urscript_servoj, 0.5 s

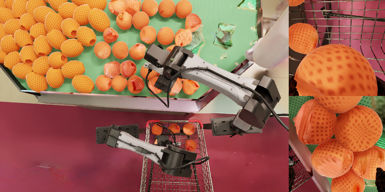R joints 52 103 88 -69 1 -5, 221 7 124, 8 8 -99, 84 -55 2, 93. L joints -112 163 55 10 2 -15, -90 84 -302, 1 17 -99, -99 12 1, 73. Camera 15 30 896, 17 11 -98, -7 -99 -12
servoj([0.9098, 1.7940, 1.5393, -1.1995, 0.0130, -0.0914]) # right
rq_move(2) # right
servoj([-1.9588, 2.8525, 0.9513, 0.1733, 0.0362, -0.2641]) # left
rq_move(56) # left

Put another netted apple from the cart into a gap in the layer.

servoj([0.9207, 1.4602, 1.2427, -1.2065, -0.0369, 0.0941]) # right
rq_move(0) # right
servoj([-1.6741, 1.9801, 0.4959, -0.0889, 0.0453, -0.1261]) # left
rq_move(75) # left
